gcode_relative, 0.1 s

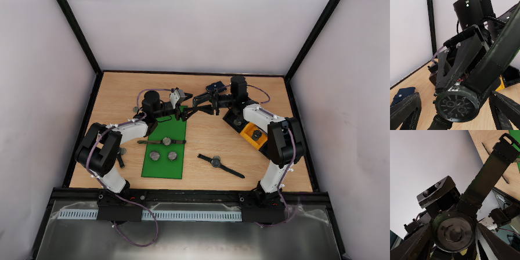R 353 -10 238, -2 99 -14, -51 -13 -85, 44. L 349 8 246, 35 -94 -5, -94 -35 0, 70. Camera -203 19 972, 50 -2 -87, 1 -100 3

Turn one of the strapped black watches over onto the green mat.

T1 G91 G1 X0.4 Y-0.3 Z0.4 A0.0 B0.0 C0.0 S34.9
T2 G91 G1 X0.2 Y0.4 Z-0.1 A0.0 B0.0 C0.0 S70.8
